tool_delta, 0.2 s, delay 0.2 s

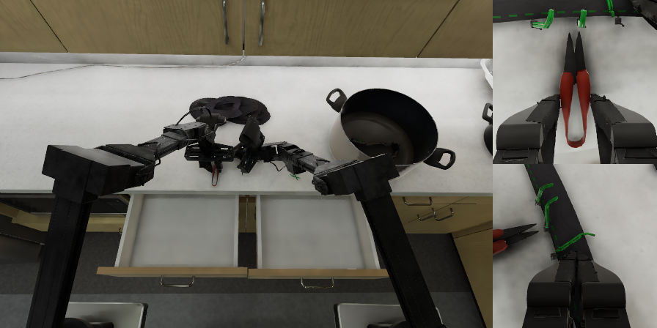R -43 750 440, -76 56 32, 39 1 92, 0. L -96 749 371, 13 99 -4, 99 -13 -8, 24. Camera 766, 1 89 46, 100 -1 0

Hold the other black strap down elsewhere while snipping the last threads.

R493497501501498500500 L502503490499502502501
